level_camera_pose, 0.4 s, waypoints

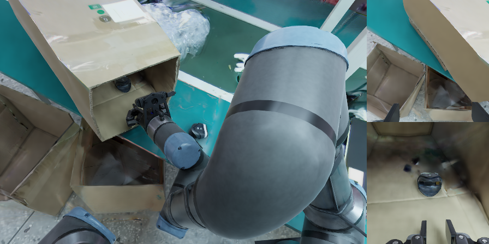R -113 689 417, -45 53 72, 88 13 46, 27. L -392 323 269, -6 87 48, 100 3 8, 88. Camera 756, 4 88 46, 100 -4 0
R472672354455553572588513546027 L402581317494587548600503508088

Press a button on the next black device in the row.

R504672342442570542560502580002
